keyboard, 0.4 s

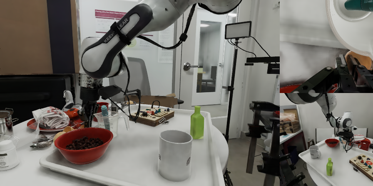R -209 247 633, -12 99 3, -24 0 -97, 5. Camera 276, 0 17 99, 100 0 0

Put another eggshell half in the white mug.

> d4 r10 w20 x5
